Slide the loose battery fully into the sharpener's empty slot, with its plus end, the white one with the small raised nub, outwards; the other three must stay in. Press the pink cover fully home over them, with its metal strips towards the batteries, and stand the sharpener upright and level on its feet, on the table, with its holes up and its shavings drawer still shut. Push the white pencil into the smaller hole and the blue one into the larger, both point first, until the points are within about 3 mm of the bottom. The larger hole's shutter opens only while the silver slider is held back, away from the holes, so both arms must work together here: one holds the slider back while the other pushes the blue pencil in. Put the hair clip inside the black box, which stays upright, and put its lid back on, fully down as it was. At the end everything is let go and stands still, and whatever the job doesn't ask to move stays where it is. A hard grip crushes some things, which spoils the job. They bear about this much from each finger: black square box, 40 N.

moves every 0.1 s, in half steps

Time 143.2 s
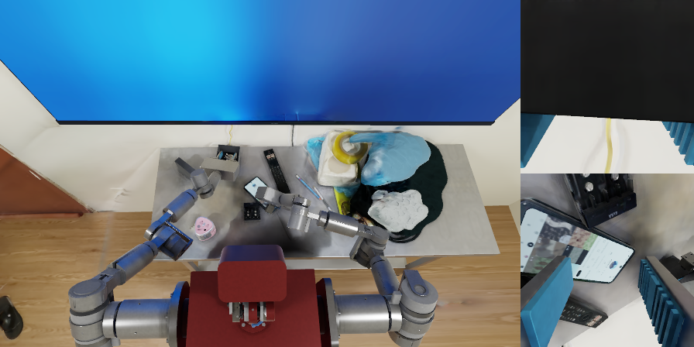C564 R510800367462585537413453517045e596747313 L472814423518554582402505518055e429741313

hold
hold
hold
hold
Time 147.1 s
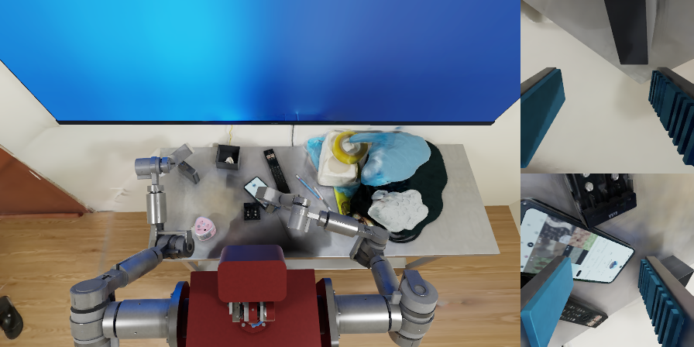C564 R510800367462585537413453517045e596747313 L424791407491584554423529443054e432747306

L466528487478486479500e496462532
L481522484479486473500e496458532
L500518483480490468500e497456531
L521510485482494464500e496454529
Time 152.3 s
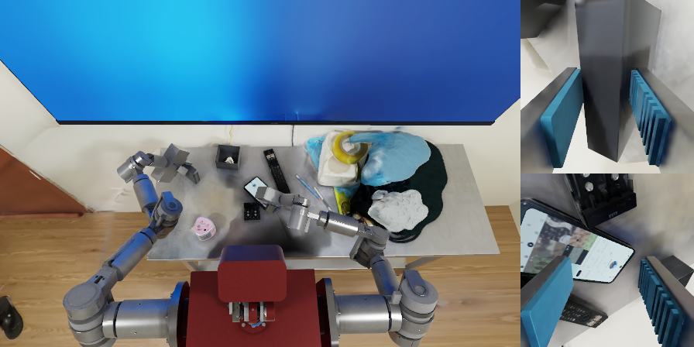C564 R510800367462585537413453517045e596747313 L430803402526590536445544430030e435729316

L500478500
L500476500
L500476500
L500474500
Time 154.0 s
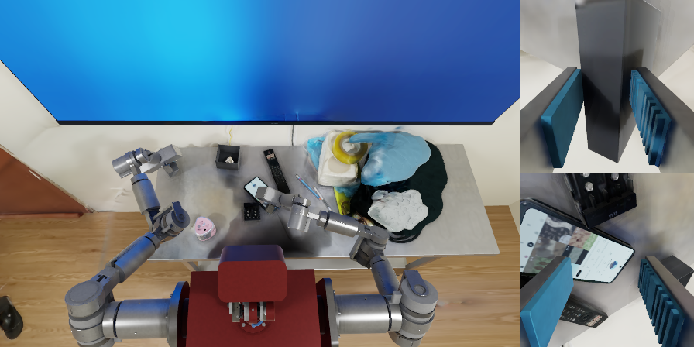C564 R510800367462585537413453517045e596747313 L414796405500590543409518462030e434735313

L466484518513554557500e490546475
L488478521513558557500e489544474
L508474522511562558500e491544472
L528474520510564556500e491542472
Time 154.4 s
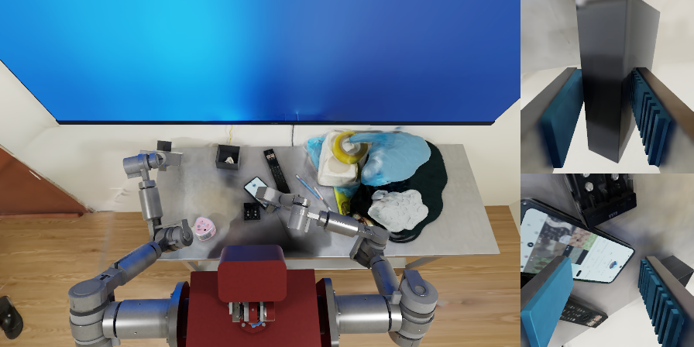C564 R510800367462585537413453517045e596747313 L412791409484582554403478506030e432745307

L549474515510564554500e491540470
L567478509508562550500e493538468
L582482502509560548500e496534469
L587482496510556542500e497532471
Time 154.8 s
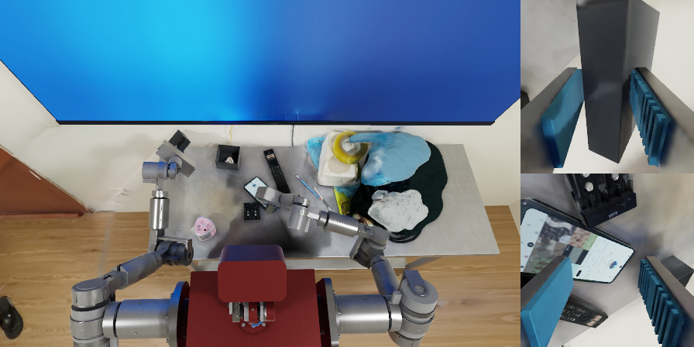C564 R510800367462585537413453517045e596747313 L427786411484572568430444543030e431752301

L588488490508552536500e498526472
L583490486506546530500e499522477
L572494484504536524500e499516481
L554496487504526517500e500512486
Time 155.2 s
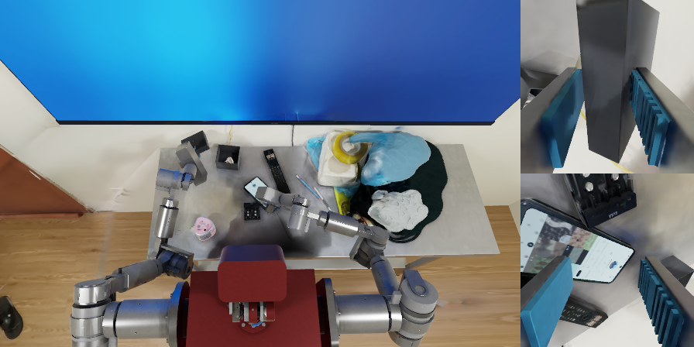C564 R510800367462585537413453517045e596747313 L443784409492566574459430558029e431757297

L533498492504514509500e499508491
L512500496502504503500e499504496
hold
hold
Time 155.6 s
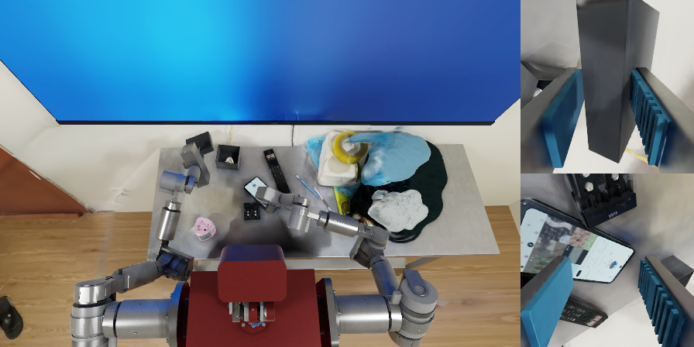C564 R510800367462585537413453517045e596747313 L446783408493565576463428559029e430758296

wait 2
L512504506501506504500e498498504
L544516521503522515500e495494511
L579532533507538527500e493490517
L596546533509548535500e490486521
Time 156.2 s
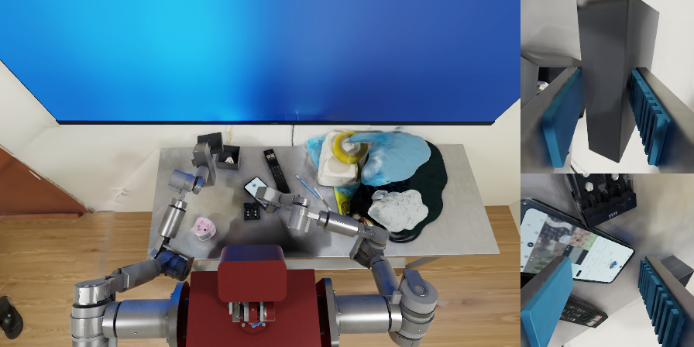C564 R510800367462585537413453517045e596747313 L457789412499562578486422562029e429756298

L595556525511550536500e489486522
L577552513509542530500e491488518
L545534505505526518500e495492513
L517514503502510506500e499496506
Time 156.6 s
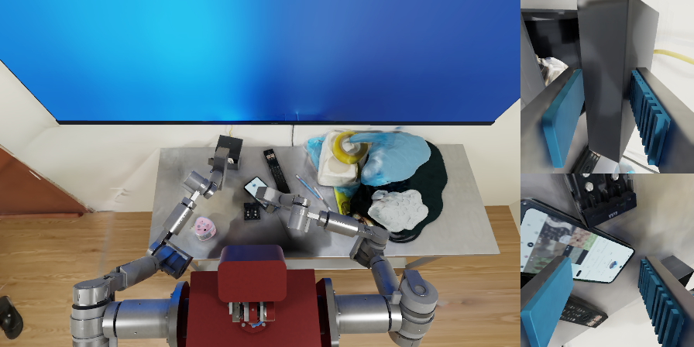C564 R510800367462585537413453517045e596747313 L471798415509559580516420557029e428754301

hold
hold
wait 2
L499506498498498501500
L499514498496496505500
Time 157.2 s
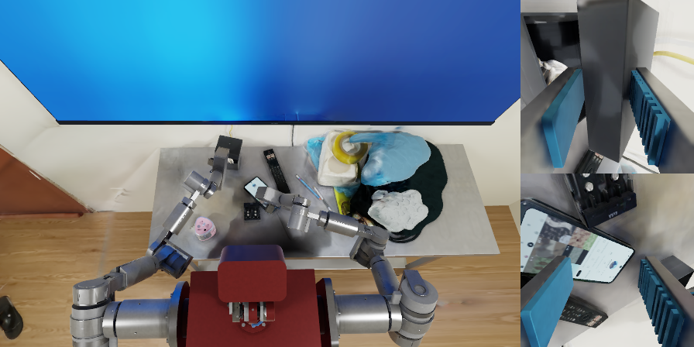C564 R510800367462585537413453517045e596747313 L470800415508560580517420558029e428754302

L500516500496496505500
L500514500498496504500e497486517
L499516498498496504500e494484519
L500514500496496505500
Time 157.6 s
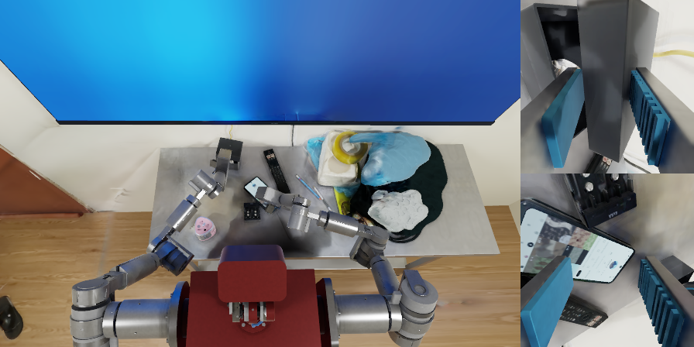C564 R510800367462585537413453517045e596747313 L471803414503562578518423561029e429751304

L496508498
L492500496
L490500492
L490502492e475506503
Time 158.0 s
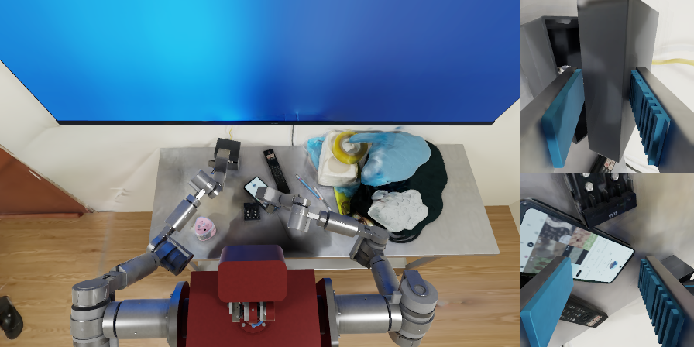C564 R510800367462585537413453517045e596747313 L469803414502562578517423561029e428752304

L494508492507500495500e472512495
L494514495512500492500
L495520493512500492500
L495518493512500492500
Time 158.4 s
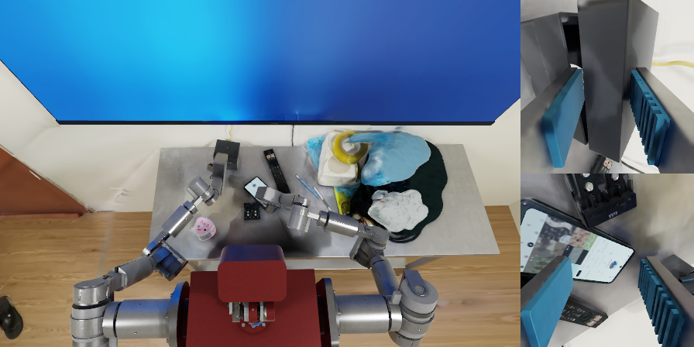C564 R510800367462585537413453517045e596747313 L468805413506556583513417555029e424755301

L498512497507500493500
L498510497505500494500e483506497
L498512497508498494500e483506497
L495512496508498494500
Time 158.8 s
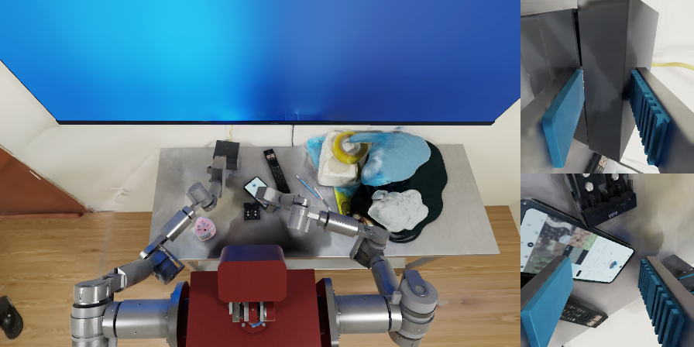C564 R510800367462585537413453517045e596747313 L468807412508550586508413550029e421758299

L498508497
L498508497503500498500
L498510497505500497500
L499510496505500497500
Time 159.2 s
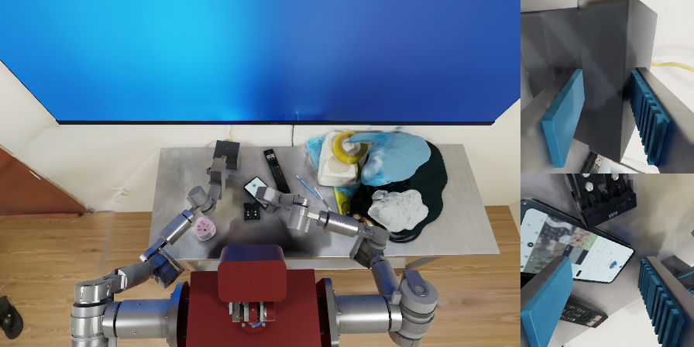C564 R510800367462585537413453517045e596747313 L468807412509546588505411546029e421759297

L499510496505500497500e491502497
L498510497e488500504
L496510498
L498510497
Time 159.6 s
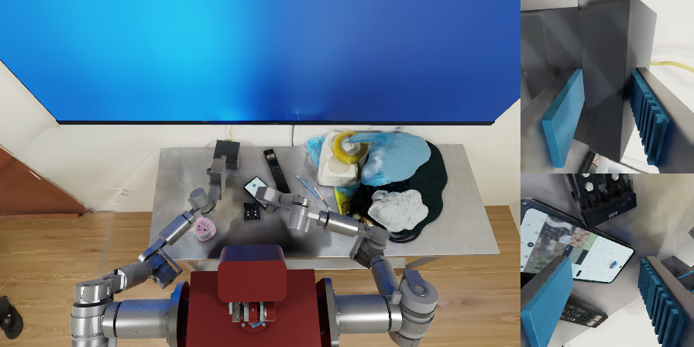C564 R510800367462585537413453517045e596747313 L468807413510543590504410543029e420759297

L498512497
L498514497
L498514497
L499514496
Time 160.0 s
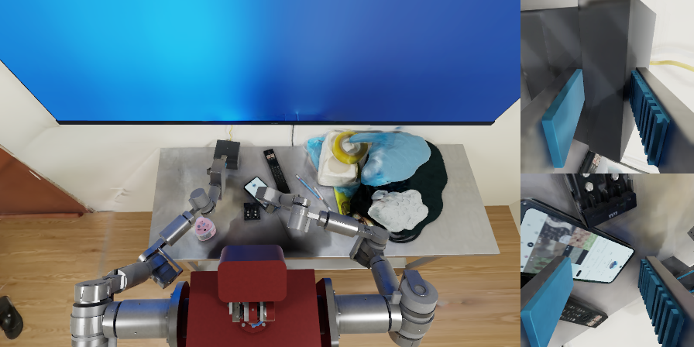C564 R510800367462585537413453517045e596747313 L469807413510543590504410542029e420759297

L498516497e492494510
L498516497e492492513
L496516498
L498518497
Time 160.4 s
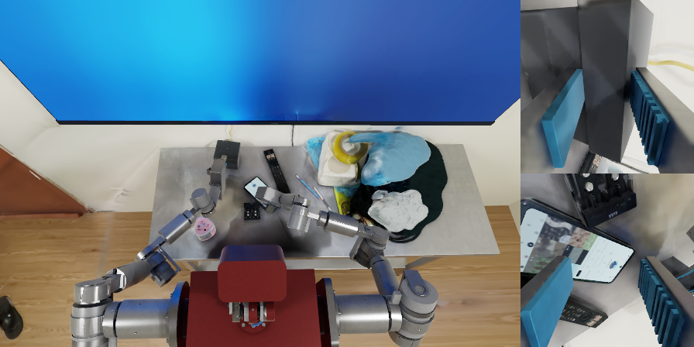C564 R510800367462585537413453517045e596747313 L468810412510544589504410544029e419758298

L498520497
L499508498
L500504500
hold
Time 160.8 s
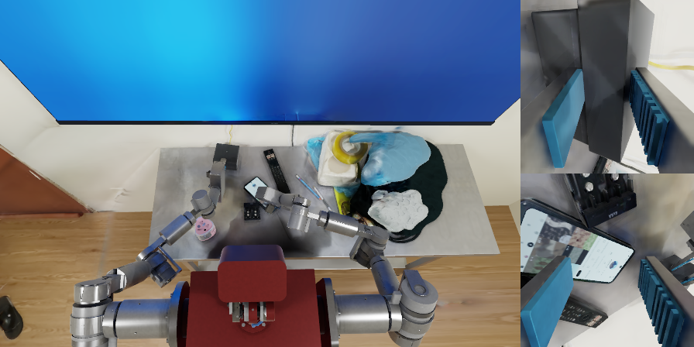C564 R510800367462585537413453517045e596747313 L467812412510545589505411545029e420758298

Le493496507
Le493496507
hold
hold
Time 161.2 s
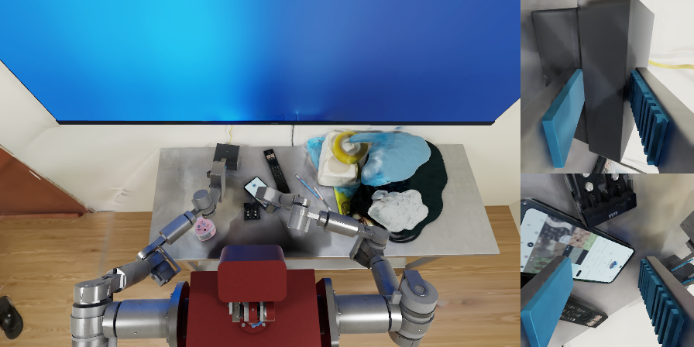C564 R510800367462585537413453517045e596747313 L468812412510545589504411545029e419758299

L500500500502500499518
L500500500502500499518
L500500500500500500506
hold
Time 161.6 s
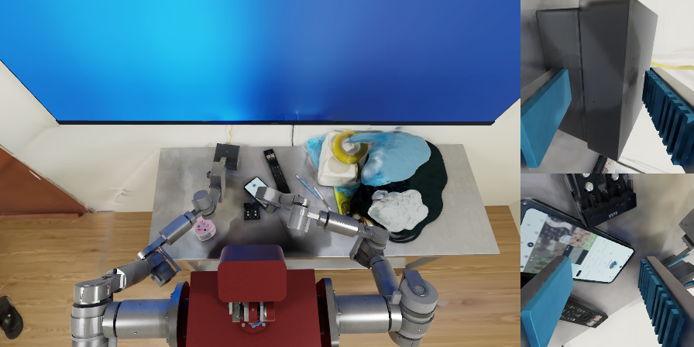C564 R510800367462585537413453517045e596747313 L468813411510545589503411545046e419758299

hold
hold
L499500491
L499500481
L497500478
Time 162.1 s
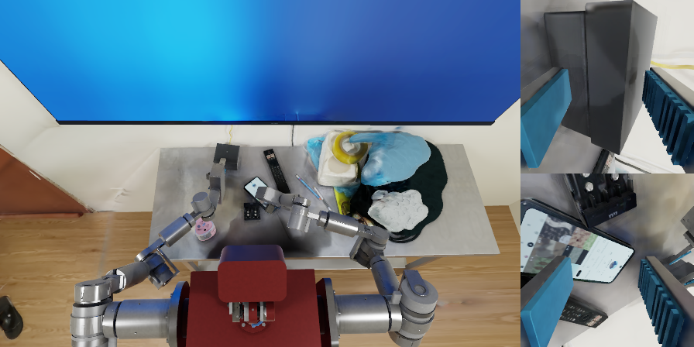C564 R510800367462585537413453517045e596747313 L467813409510545589503411545046e418760297

L497500482
L497492482
L497482482
L497484482
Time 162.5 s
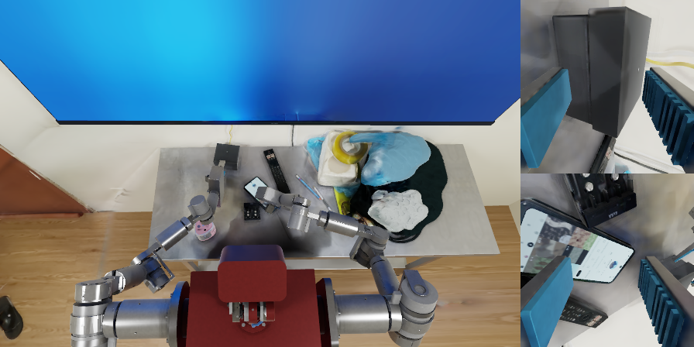C564 R510800367462585537413453517045e596747313 L467810406509545589503411545046e415761295

L497484482
L497480482e477502499
L499482484e480500499
L499492491
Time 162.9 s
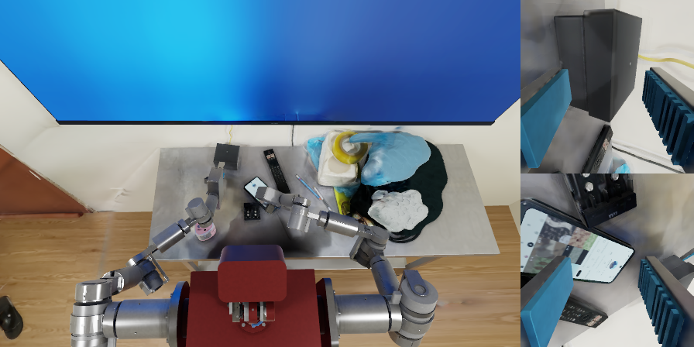C564 R510800367462585537413453517045e596747313 L467806402510545589503411545046e411762294

hold
hold
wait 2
R504502502501500497500e500498500
R516506506500496493500e504498502
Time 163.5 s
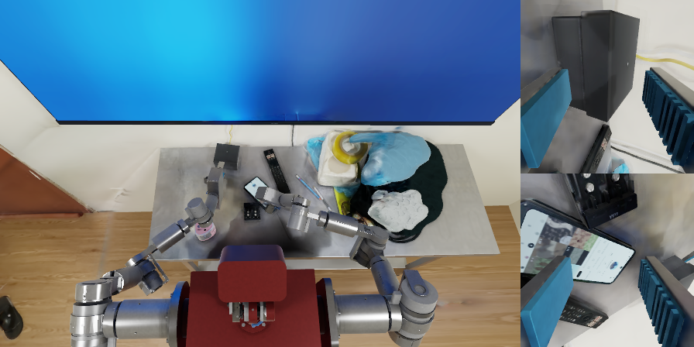C564 R510801367463585537412455516045e597746313 L467806402510544589503410544046e411762294

R530514508499492488500e509496503
R547520511501490484500e515494504
R562526516501486480500e519492506
R573528518499482477500e519490506
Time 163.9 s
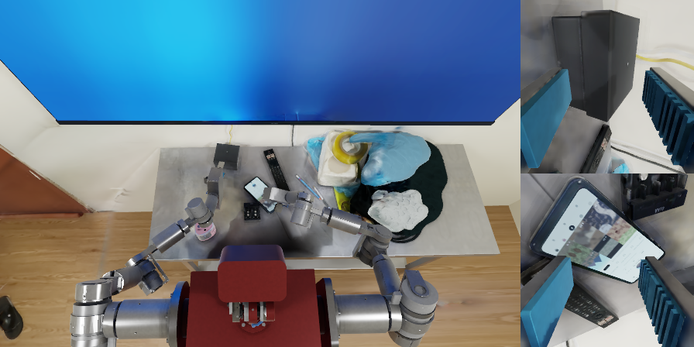C564 R521806370471589534406467507045e599745314 L467806402510544589503410544046e411762294

R581528515497480475500e522488507
R590528514495478475500e525486507
R594526513492476474500e525484507
R596522509492476474500e525484507
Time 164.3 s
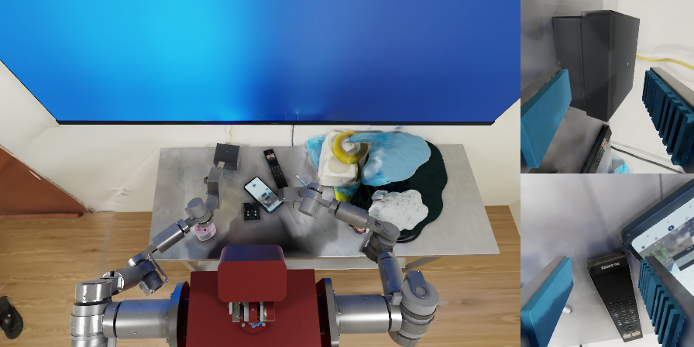C564 R540812372484595526402486490045e604742315 L467806402510544589503410544046e411762294

R595518505490474475500e526484506
R596514502488472479500e526482506
R591510498486474483500e528482505
R587506496485476486500e527484503
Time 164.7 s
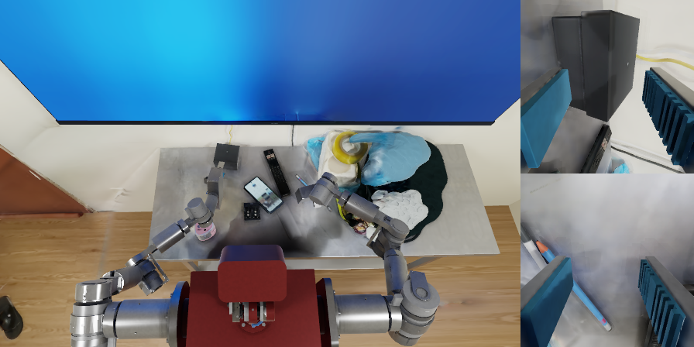C564 R560815372494599514405499470045e610739317 L467806402510544589503410544046e411762294

R579502494486476487500e524484503
R569500491487478492500e524484503
R559498491488480494500e521486502
R552498491489482495500e517490500
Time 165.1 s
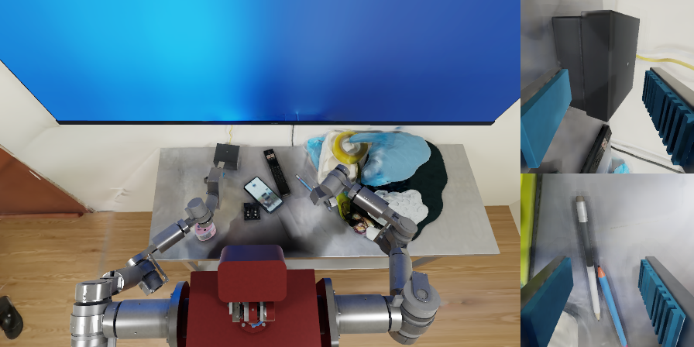C564 R573815370499600505411501454045e614736317 L467806402510544589503410544046e411762294

R540498492491486497500e513492501
R530498494494492499500e510494500
R515498497497494499500e507496500
R506500498e501498502
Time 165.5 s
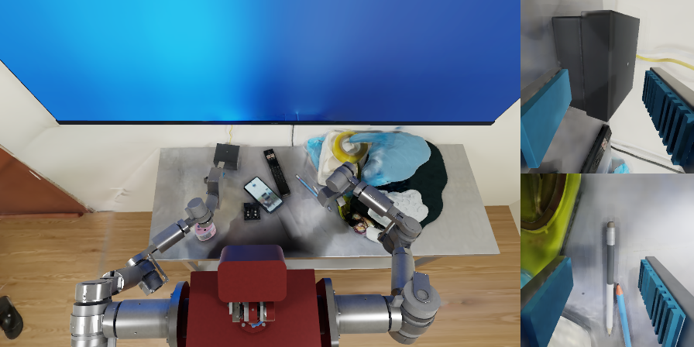C564 R579814369500600501414500448045e616735317 L467806402510544589503410544046e411762294

hold
hold
hold
hold
R498512501500500500473
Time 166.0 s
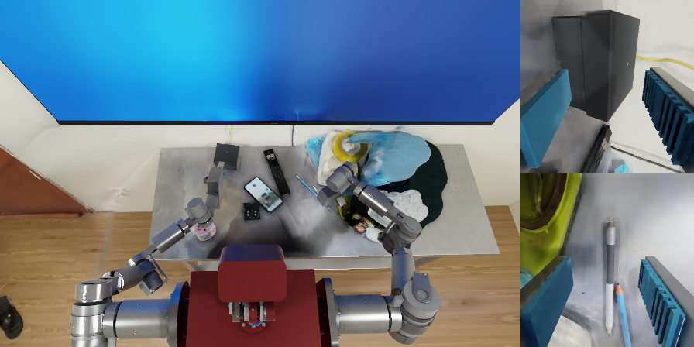C564 R579815369500600501414500448036e616735317 L467806402510544589503410544046e411762294

R497522499500500500473
R497516499500500500489
R497518499
R496524501500498500500e482524491
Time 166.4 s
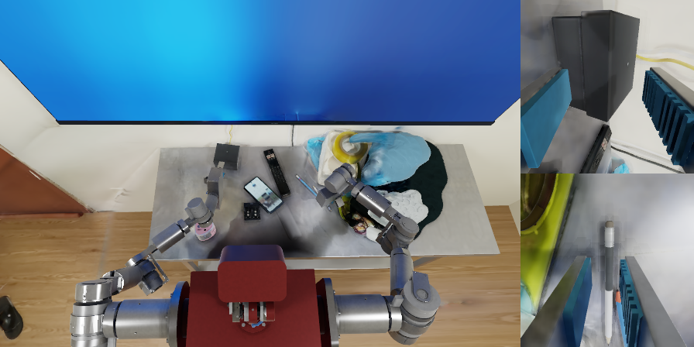C564 R579819369500600501414500448019e614736317 L467806402510544589503410544046e411762294

R496518498e483526490
R496518498
R497520499
R499518498
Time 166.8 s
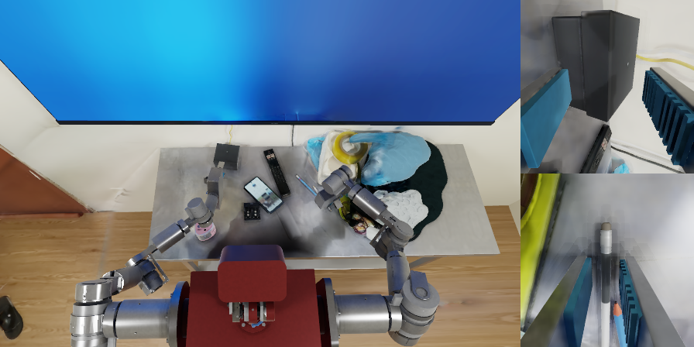C564 R578822369500600500415500448018e612739315 L467806402510544589503410544046e411762294

R500516500
R500510500
R500506500
R500504500e490514492
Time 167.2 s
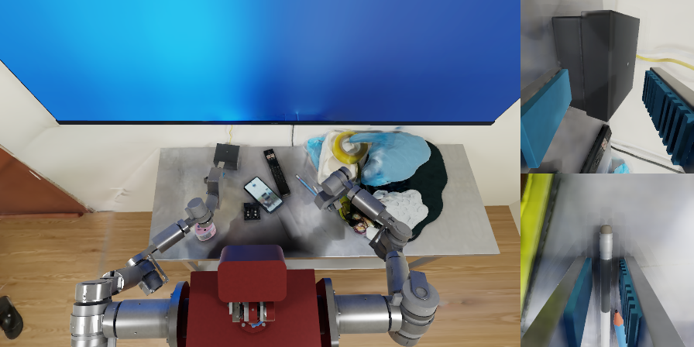C564 R578824369500600501415500448018e611740315 L467806402510544589503410544046e411762294

R500504500e490514492
R499506498500498500493
R500506500500498500493
R500504500500500500491
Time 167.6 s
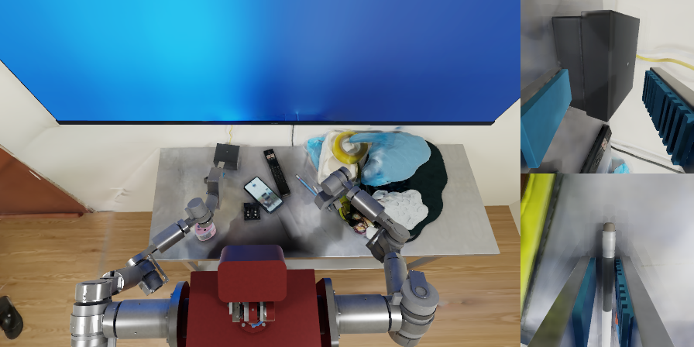C564 R578825370500600501415501447010e610742314 L467806402510545589503410544046e411762294

R498506494498500501493
hold
R499502491
R501498497
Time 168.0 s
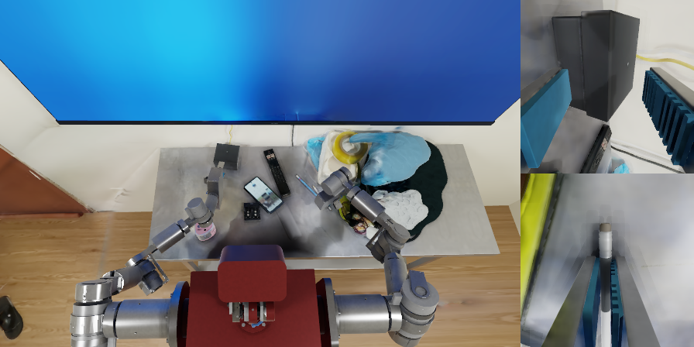C564 R578825370500600501415500447007e610742314 L467806402510545589503410544046e411762294

R499488498500500500505
R500476500
R500484500
R501482502
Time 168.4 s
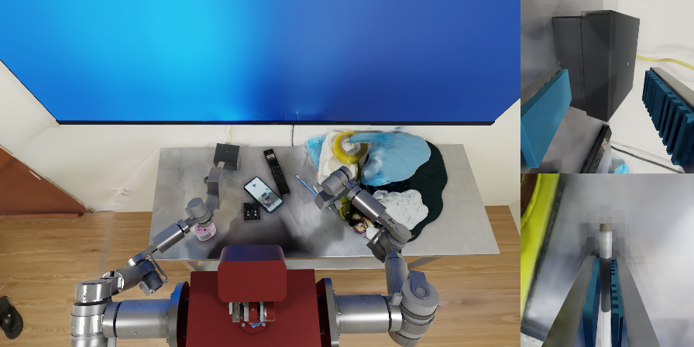C564 R578822369500600501416500446007e611741314 L467806402510545589503410544046e411762294

R502476499
R500484500e496506498
R501484502e493506497
R499476498
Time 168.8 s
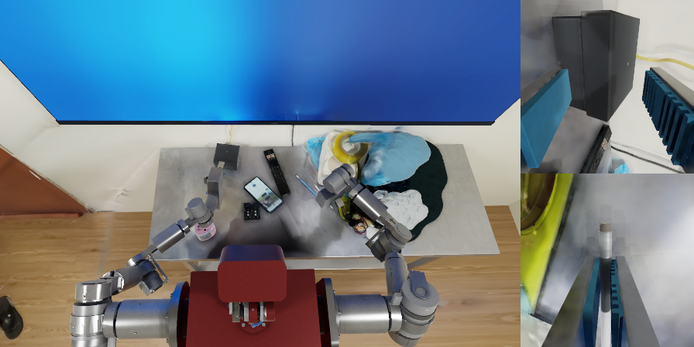C564 R578817369500600500415500447007e611741314 L467806402510545589503410544046e411762294

R500484500
R501496502
hold
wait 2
R494502495e500500500
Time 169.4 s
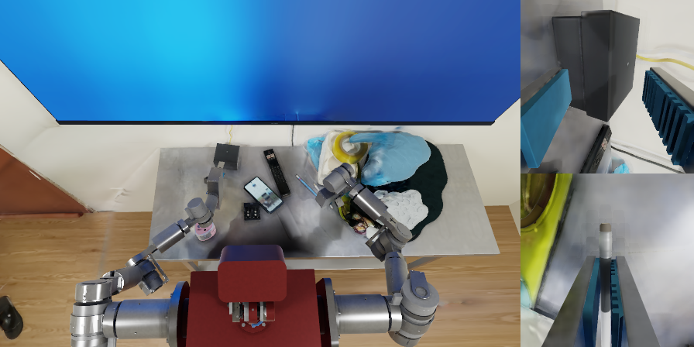C564 R577816369500600501415500447007e612741314 L467806402510545589503410544046e411762294

R478506479502502499500e504504495
R462514456e510508490
R455520439500502500500e512508489
R458520436498502501500e512508489
